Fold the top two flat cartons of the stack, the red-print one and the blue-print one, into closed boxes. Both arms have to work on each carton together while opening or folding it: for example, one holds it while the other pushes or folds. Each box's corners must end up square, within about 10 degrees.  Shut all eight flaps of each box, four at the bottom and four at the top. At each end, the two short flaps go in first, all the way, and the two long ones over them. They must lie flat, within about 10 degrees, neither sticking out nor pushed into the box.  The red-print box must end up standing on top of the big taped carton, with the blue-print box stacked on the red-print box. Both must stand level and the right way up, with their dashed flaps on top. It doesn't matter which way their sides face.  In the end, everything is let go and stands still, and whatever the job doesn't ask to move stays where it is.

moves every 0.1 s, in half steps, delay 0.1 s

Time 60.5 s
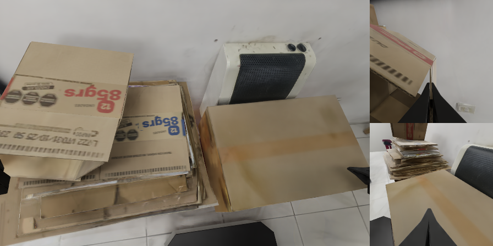C567 R647647280408520535535499594000e711609199 L424598279476523594501403524002e474604170

L445484493500494498499
L447490491
L445488489498494502499
L455492490498494502499
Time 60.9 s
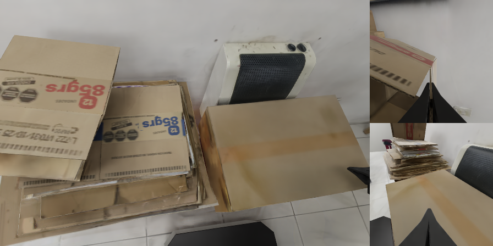C567 R647647280408520535535499594000e711609199 L416596279475522594500403523002e471601173

L465498491
L467498491
L467498491
L467498491
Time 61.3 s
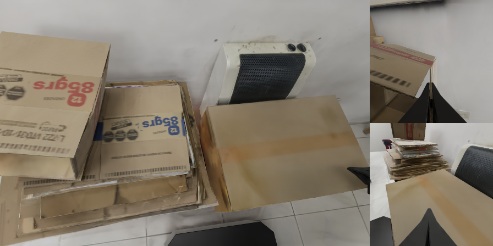C567 R647647280408520535535499594000e711609199 L412595279475522594500402522002e470599174

L469500492
L473502490
L479502489
L483502490
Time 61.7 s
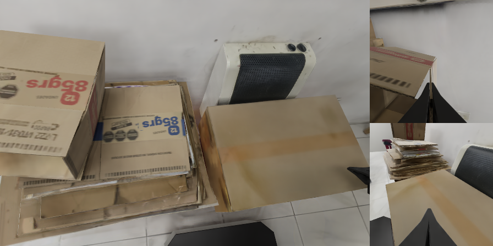C567 R647647280408520535535499594000e711609199 L409594279475521594500402522002e469597175

L485502492
L485502492
L485502492
L487502492
L493502495
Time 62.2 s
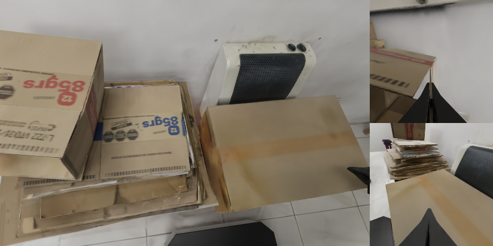C567 R647647280408520535535499594000e711609199 L408594279474522594500403523002e468596175

L498502498
hold
hold
L500472528494500499499
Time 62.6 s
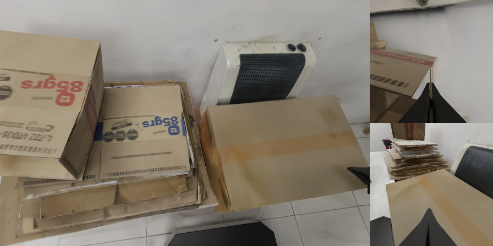C567 R647647280408520535535499594000e711609199 L407594278474522594500403523002e468595176

L500442559490500499499
L503420583
L503412585
L500402577506502501499
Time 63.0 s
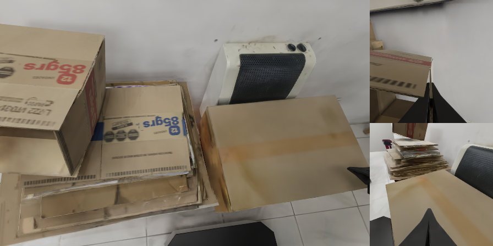C567 R647647280408520535535499594000e711609199 L408586290474529592499405530002e465588185

L501394569506502501499
L531424540506508501499
L565458515506514501499
L576490502502518500499
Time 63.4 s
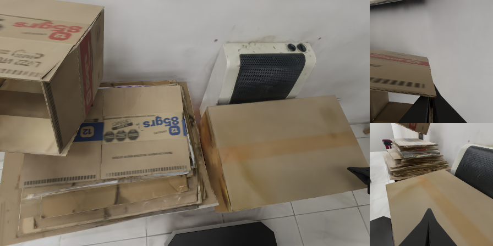C567 R647647280408520535535499594000e711609199 L409572300474528592500404529002e463580196

L584484503504520503499
L588468504508522503499
L586468504508522503499
L586476504506520503499
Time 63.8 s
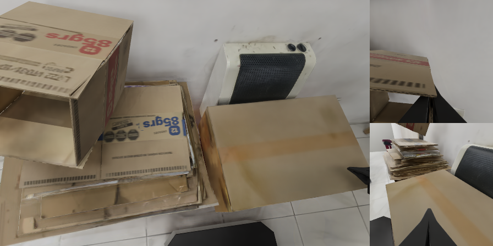C567 R647647280408520535535499594000e711609199 L422572299484530594503405531002e463584192

L591478502504520503499
L592480504506522501499
L592478504506522501499
L593482502506522501499
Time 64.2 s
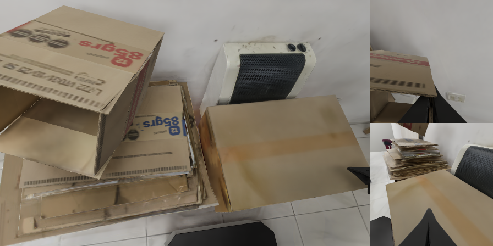C567 R647647280408520535535499594000e711609199 L435571299493531595506405531002e464586190

L591480502506522501499
L591482500504522501499
L593482498504522501499
L591484500504520503499e517526512
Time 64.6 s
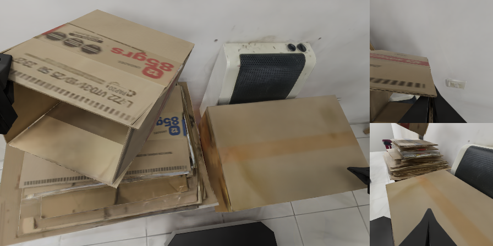C567 R647647280408520535535499594000e711609199 L448569299503531595509405531002e465588190

L595486501504522501499e520530517
L599484501506522499499
L589476496508522501499
L587480500506524503499
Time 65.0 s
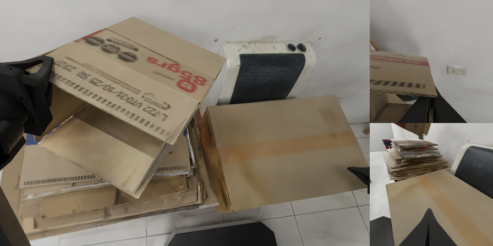C567 R647647280408520535535499594000e711609199 L462569299514532594513405530002e468591193

L594490507502526502499
L593492511500526502499
L595480513502526502499
L595468513506526503499e513502538
